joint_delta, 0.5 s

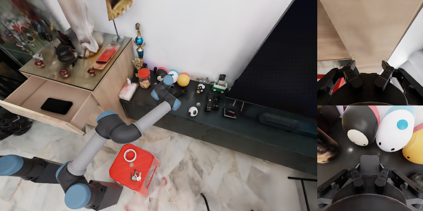R joints -207 -29 36 -119 -69 -43, 938 -466 166, 46 18 -87, 35 -93 0, 59. L joints -162 -135 146 -18 -218 87, 255 266 346, 82 -57 7, -9 0 100, 85. Camera 174 -657 1122, 50 17 -85, 32 -95 0

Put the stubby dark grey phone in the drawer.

R504476442577499504460
